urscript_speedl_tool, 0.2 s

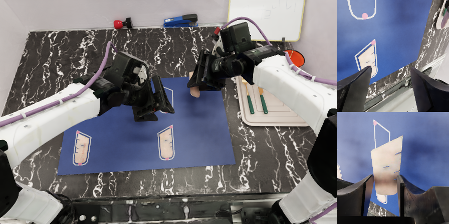R 84 581 388, -50 76 41, 85 53 5, 38. L -24 590 293, 57 78 28, 79 -61 10, 60. Camera 702, -1 90 44, 100 1 0

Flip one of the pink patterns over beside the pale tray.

speedl(in_tool([0.023, 0.079, 0.041, -0.60, 0.00, -0.29]), a=5) # right
rq_move(161) # right
speedl(in_tool([-0.043, -0.006, 0.027, 0.68, -0.07, 0.16]), a=5) # left
rq_move(87) # left
